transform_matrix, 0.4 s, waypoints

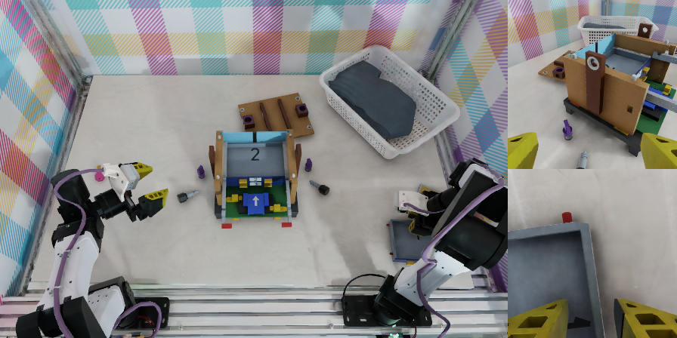R 220 -414 25, 4 29 -96, 98 -19 -1, 30. L 260 226 190, 59 -78 -20, -80 -60 0, 69. Camera -159 -6 967, 50 1 -87, -1 -100 -1
right matrix: 0.183 0.982 0.041 0.220 0.939 -0.187 0.287 -0.414 0.290 -0.014 -0.957 0.025; gripper: 0.030
left matrix: 0.122 -0.800 0.587 0.260 -0.157 -0.599 -0.785 0.226 0.980 0.003 -0.199 0.190; gripper: 0.069

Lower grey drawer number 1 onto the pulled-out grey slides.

right matrix: 0.177 0.983 0.047 0.223 0.942 -0.183 0.280 -0.411 0.284 -0.006 -0.959 0.018
left matrix: 0.129 -0.794 0.595 0.259 -0.157 -0.608 -0.778 0.226 0.979 0.007 -0.203 0.191
